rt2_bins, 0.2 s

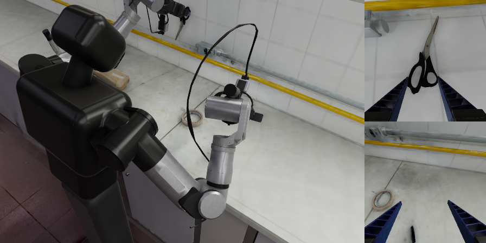R 437 -322 177, 78 22 -59, 26 -96 -1, 103. L 722 164 322, 82 4 -57, -1 100 7, 66. Camera -342 -653 907, 57 44 -69, 61 -79 0

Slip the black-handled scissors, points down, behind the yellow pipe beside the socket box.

0 128 128 128 128 128 128 0 131 126 116 129 128 128 192
